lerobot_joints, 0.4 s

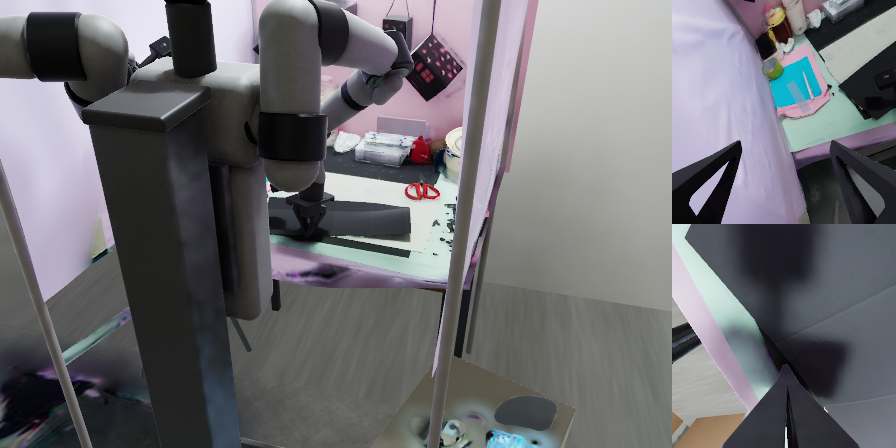R joints -72 15 -103 -80 73 48 -11, 338 -31 11, -14 6 -99, 92 -36 -15, 0. L joints -127 108 -125 -141 64 35 11, 276 266 315, 78 2 -63, -30 -87 -40, 89. Camera -730 -434 720, 82 26 -52, 30 -95 0
{"right_j1.pos": -72.1, "right_j2.pos": 14.6, "right_j3.pos": -103.0, "right_j4.pos": -79.8, "right_j5.pos": 73.5, "right_j6.pos": 48.0, "right_j7.pos": -11.4, "right_grip.pos": 0, "left_j1.pos": -127.2, "left_j2.pos": 108.4, "left_j3.pos": -125.3, "left_j4.pos": -141.0, "left_j5.pos": 64.0, "left_j6.pos": 35.2, "left_j7.pos": 11.3, "left_grip.pos": 99}

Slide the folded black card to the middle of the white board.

{"right_j1.pos": -71.8, "right_j2.pos": 12.4, "right_j3.pos": -102.0, "right_j4.pos": -77.1, "right_j5.pos": 72.9, "right_j6.pos": 48.9, "right_j7.pos": -12.9, "right_grip.pos": 0, "left_j1.pos": -127.2, "left_j2.pos": 108.4, "left_j3.pos": -125.3, "left_j4.pos": -141.0, "left_j5.pos": 64.0, "left_j6.pos": 35.2, "left_j7.pos": 11.3, "left_grip.pos": 99}
